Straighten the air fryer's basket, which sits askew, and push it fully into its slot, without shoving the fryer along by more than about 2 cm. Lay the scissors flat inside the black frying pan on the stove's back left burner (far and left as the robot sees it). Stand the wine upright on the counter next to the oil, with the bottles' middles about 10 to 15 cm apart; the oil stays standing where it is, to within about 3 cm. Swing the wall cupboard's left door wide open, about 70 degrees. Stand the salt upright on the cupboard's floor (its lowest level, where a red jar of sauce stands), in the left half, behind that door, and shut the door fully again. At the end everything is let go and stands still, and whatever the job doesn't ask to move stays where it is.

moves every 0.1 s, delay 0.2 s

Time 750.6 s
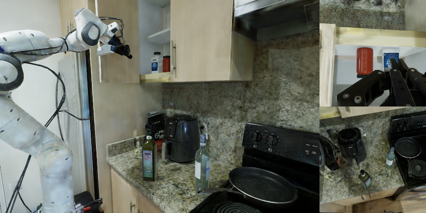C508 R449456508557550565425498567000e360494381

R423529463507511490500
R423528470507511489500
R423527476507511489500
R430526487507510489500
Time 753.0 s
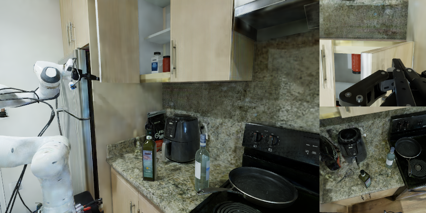C508 R401487522582520553445500584000e319532387

R499497505
R501498502
hold
hold
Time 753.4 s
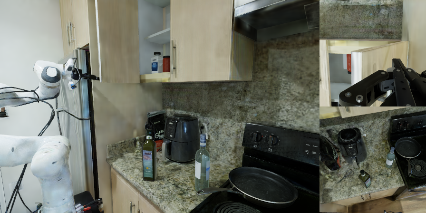C508 R400486524581521555444499583000e319531388

hold
hold
hold
hold
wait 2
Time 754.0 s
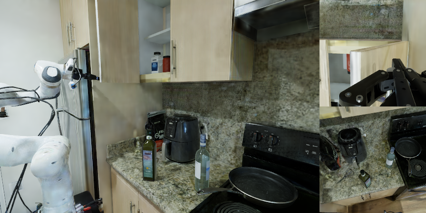C508 R400486525581521555444500583000e320531388

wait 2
R508499491
R516499484
R533500474500499500500
R547501467500498500500
R558504464500496500500
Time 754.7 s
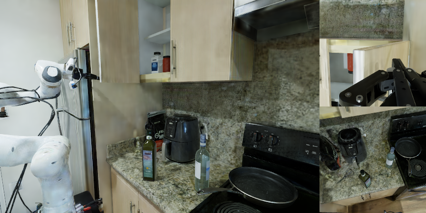C508 R404485522581520554444500583000e320530387

R566507463499496501500
R572509467499496502500
R573512473498495502500
R572513482498495502500
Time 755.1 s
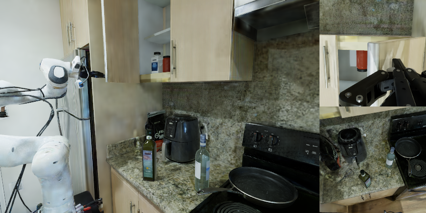C508 R421483512581518556443500582000e322527384

R572514489498494502500
R572514496497494502500
R573514502497494502500
R573514508497493502500
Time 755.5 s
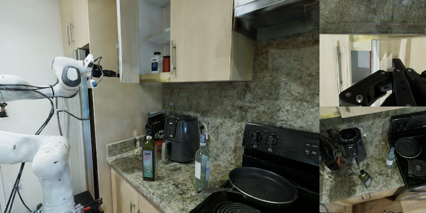C508 R443482504579517558441499581000e329518384

R574514514497493502500
R574514520497493503500
R573513526496493503500
R571511534496493503500
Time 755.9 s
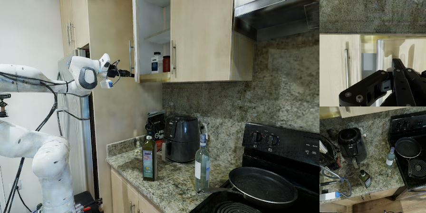C508 R465483502578517560439499579000e341504387

R570510540497492502500
R569510547497492502500
R568510551498492502500
R562510554498492501500
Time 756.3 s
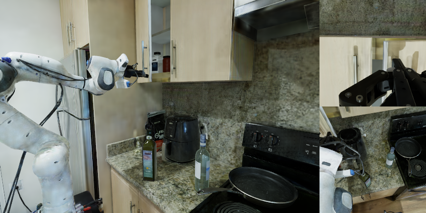C508 R487484506576518562437499577000e359492393

R556510555498493501500
R543510551497493501500
R532509547497494501500
R519508540498494500500
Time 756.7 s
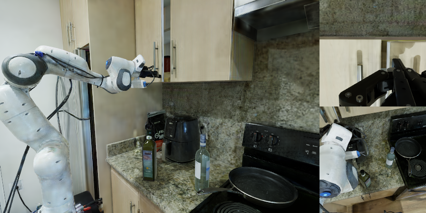C508 R505484514574519564435499576000e377486400

R510508534498495500500
R505509530498495500500
R503510528498495500500
R503510528498495500500
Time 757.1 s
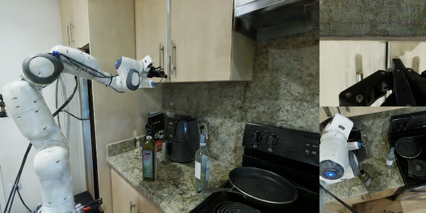C508 R512484519573519565433499575000e386484404

R503511528498495501500
R501511526498496501500
R498512524497496501500
R496512521497496500500
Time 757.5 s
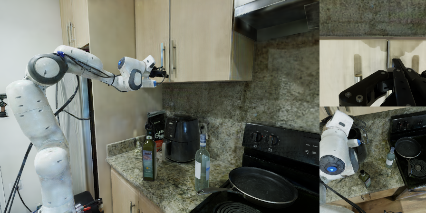C508 R515483522573519566433498574000e389484406

R494512520497496500500
R494513519497496501500
R493513519497496501500
R495512517498497501500
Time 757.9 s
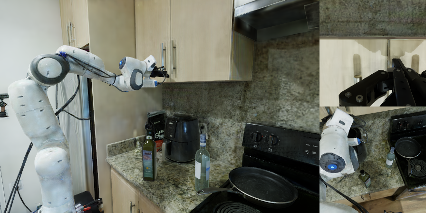C508 R515483523572519567432499574000e391484406

R496512516498497501500
R496512516499498502500
R496512516499498502500
R496512516499498502500
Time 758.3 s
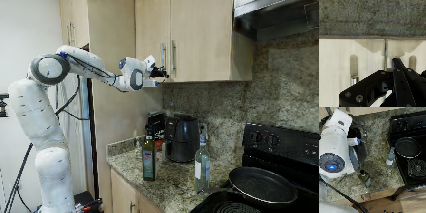C508 R515483523572519567432500573000e391484406

R496512516499498502500
R496512516499498502500
R496512516499498502500
R496512516499498502500
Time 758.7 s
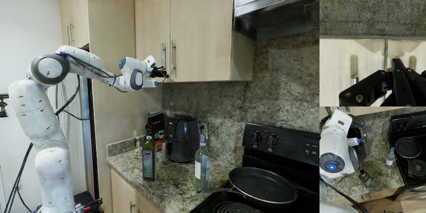C508 R515483523572519567432501573000e391484406

R496512516499498502500
R496512515499498502500
R488512507499498502500
R479512499499498502500
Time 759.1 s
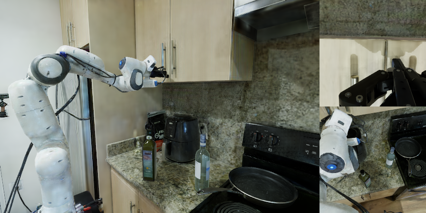C508 R515483523572519567432501573000e390484406

R469518491498499504500
R461523480497500505500
R460535477495504508500
R460548479492507511500
R461569485489511515540
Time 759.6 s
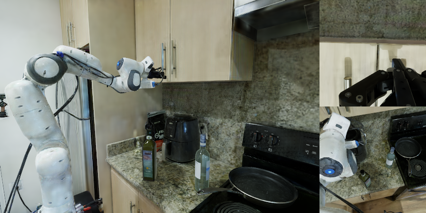C508 R508486522571521567431501572000e385484405

R464584490486514518540
R468595493485517520540
R472599494485519520538
R476599493486520520529
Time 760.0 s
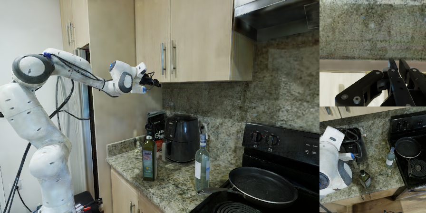C508 R498506523571539558437500578021e374486407

R480598492487521519520
R482596492489522517511
R484595492490523516500
R484595492491524515500
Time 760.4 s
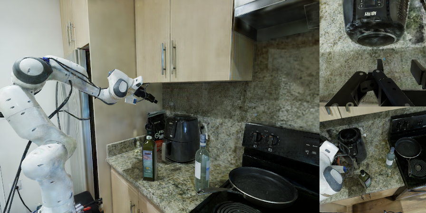C508 R490534526569560541450498587050e367489416

R484594492492525514500
R483592495493526512500
R482590498494527511500
R480587502495528509500
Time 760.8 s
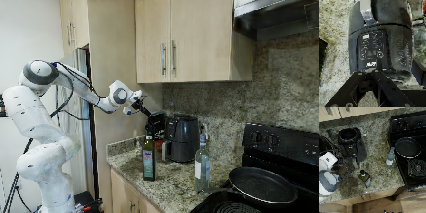C508 R483562527563574524468497595050e366492427

R478585505495529508500
R477585507496530507500
R476585510496531507500
R478585510496530505500
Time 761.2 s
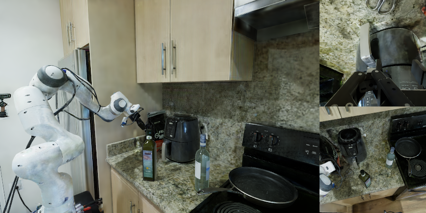C508 R474587532557582508491497600050e367498439

R480585511496530504500
R487579508496526502500
R493573506496523501500
R502560501496518500500
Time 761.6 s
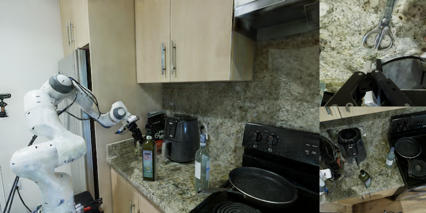C508 R465610538549587495515497599050e366508453

R508549497497514499500
R509533494497510499500
R508522492497508499500
R505515492497507500500
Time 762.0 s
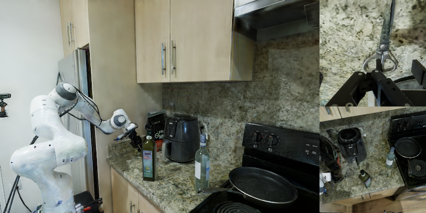C508 R464623540548587489526498597050e365517462

R504513491498506500500
R503513491498506501500
R503513490498506500500
R504511492498505500500
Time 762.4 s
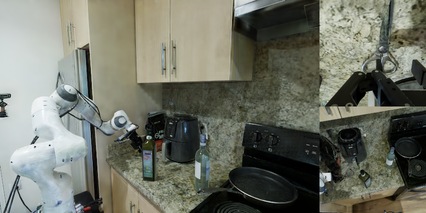C508 R465624540548587488527498596050e365519464

R503508495498503499500
R502504498
hold
hold
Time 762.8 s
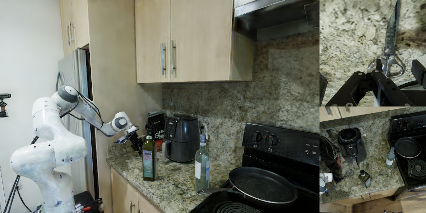C508 R466627538548586484531500595050e365521465

hold
R499498500
hold
hold
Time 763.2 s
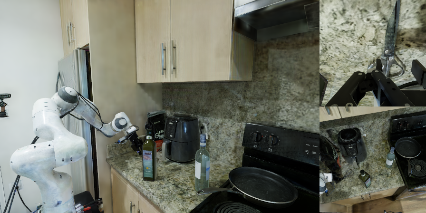C508 R466627538548586484531500595050e365522466

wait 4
R502506497
R505513494
R510522493
R514530492
R516531495
R517529497
R513521500501497499500
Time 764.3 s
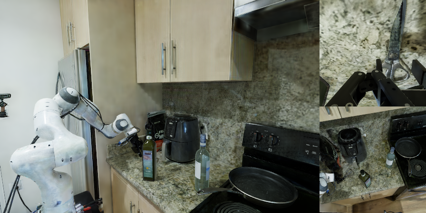C508 R468632536546587482534501594050e366523467

R509513502501496499500
R506507504501496499500
R504505505501496499500
R503504505501496499500
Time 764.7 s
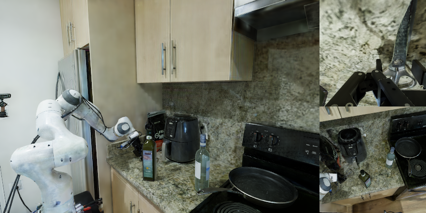C508 R470636534546587482535501594050e367526469

R503504505501496499500
R503504504501497499500
R503504501
R503503499
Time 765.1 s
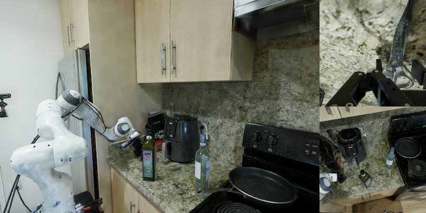C508 R470637536547587484532500595050e367526469

R501502499
R500500499
hold
hold
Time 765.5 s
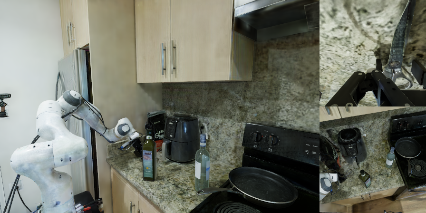C508 R471638536548586484531500595050e367527470

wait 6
R499499500500500500460
R499499500500500500460
R499499499500500500460
R499500499500500500463
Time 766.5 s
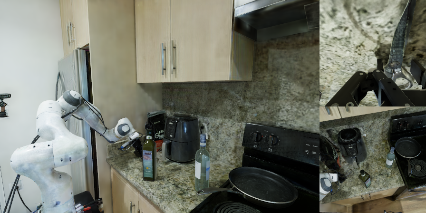C508 R471638536548586484531500595037e367527470

R499500499500500500472
R499500499500500500474
R499500499500500500474
R499500499500500500474
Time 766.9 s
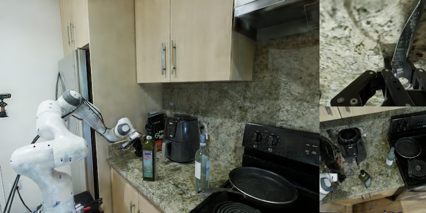C508 R471637536548586485531500595026e367526469

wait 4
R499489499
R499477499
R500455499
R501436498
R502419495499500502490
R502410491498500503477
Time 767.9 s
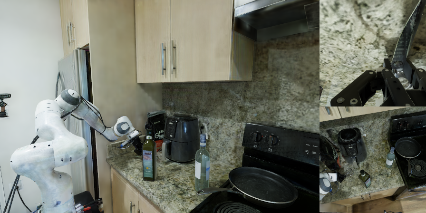C508 R471630536549586486531498595023e366523466

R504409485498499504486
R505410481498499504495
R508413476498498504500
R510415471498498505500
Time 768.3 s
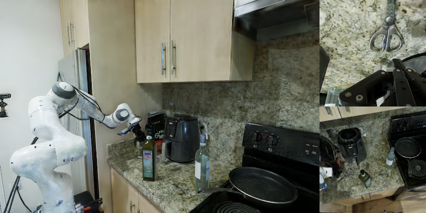C508 R473602535548587487530497595000e364513458

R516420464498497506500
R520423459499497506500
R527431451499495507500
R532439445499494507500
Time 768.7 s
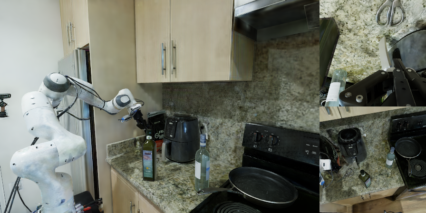C508 R478577526545589489527498596000e366502447

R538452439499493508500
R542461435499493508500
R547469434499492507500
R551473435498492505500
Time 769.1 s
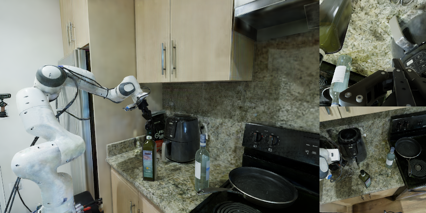C508 R490561509540591493521498598000e371494436

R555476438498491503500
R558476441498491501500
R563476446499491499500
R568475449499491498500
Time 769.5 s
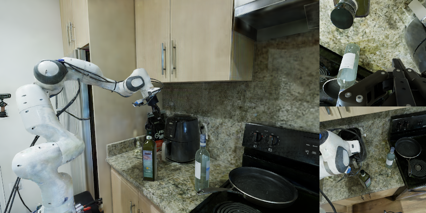C508 R506555489535594496513499599000e380489428

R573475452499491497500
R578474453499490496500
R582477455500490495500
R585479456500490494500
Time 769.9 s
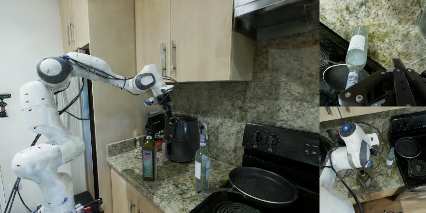C508 R524552472536593498504500600000e392487421

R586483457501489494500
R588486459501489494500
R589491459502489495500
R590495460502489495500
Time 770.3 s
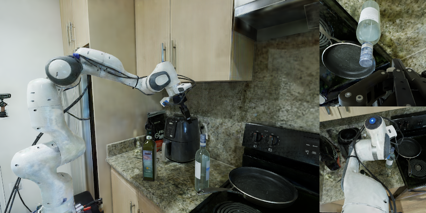C508 R546550459540592502494501600000e409487411

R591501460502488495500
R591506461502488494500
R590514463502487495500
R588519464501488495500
